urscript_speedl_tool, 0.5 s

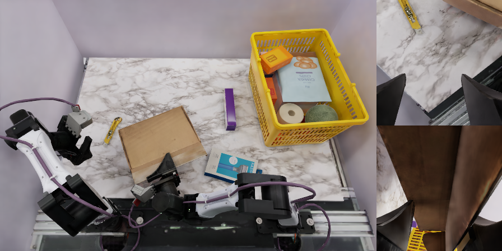R -73 849 318, -37 17 91, -11 -98 14, 50. L -360 799 350, 41 79 45, 75 0 -67, 80. Camera 983, 0 88 48, 100 0 0

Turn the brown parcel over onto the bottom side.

speedl(in_tool([0.000, -0.032, 0.005, 0.12, -0.01, -0.09]), a=5) # right
rq_move(223) # right
speedl(in_tool([0.000, -0.001, 0.000, 0.00, 0.00, 0.00]), a=5) # left
rq_move(0) # left
